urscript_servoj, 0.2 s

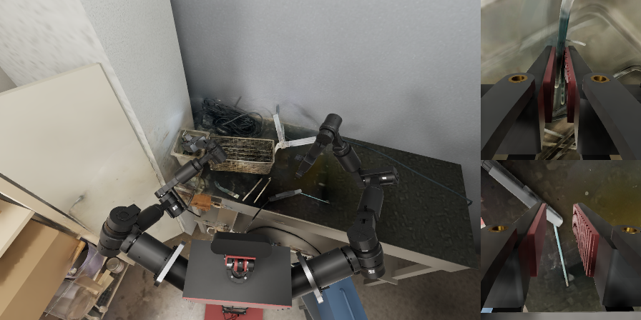R joints -35 49 84 -109 75 131 3, 439 -266 213, 12 4 -99, 87 -49 9, 23. L joints 29 99 -72 -68 23 116 -82, 631 352 113, 47 52 -71, 75 -66 1, 7. Camera -187 6 1314, 52 2 -85, 7 -100 2
servoj([-0.6031, 0.8554, 1.4686, -1.9002, 1.3176, 2.2947, 0.0559]) # right
rq_move(187) # right
servoj([0.5116, 1.7218, -1.2546, -1.1831, 0.4006, 2.0206, -1.4258]) # left
rq_move(234) # left

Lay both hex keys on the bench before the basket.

rq_move(185) # right
servoj([0.4916, 1.7164, -1.1830, -1.1365, 0.3968, 2.0344, -1.4606]) # left
rq_move(255) # left
